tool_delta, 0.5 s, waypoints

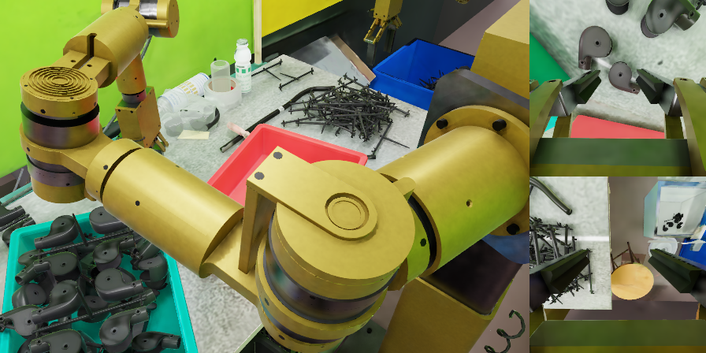R 336 588 1156, 0 100 -2, 64 1 77, 91. L -231 636 664, 0 100 0, 19 0 98, 60. Camera 670, 0 67 74, 100 -1 0

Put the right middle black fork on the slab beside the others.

R500500500500500500500 L342510413495496494501
